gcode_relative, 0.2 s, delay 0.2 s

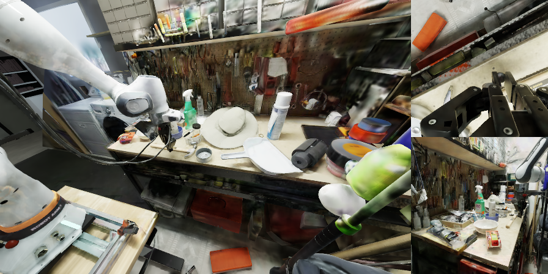R 383 -272 55, -1 2 -100, 47 88 1, 13. Camera -24 -616 449, 78 27 -57, 28 -96 -8

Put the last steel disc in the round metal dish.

G91 G1 X0.1 Y-0.2 Z0.6 A0.0 B-0.2 C0.0 S0.4
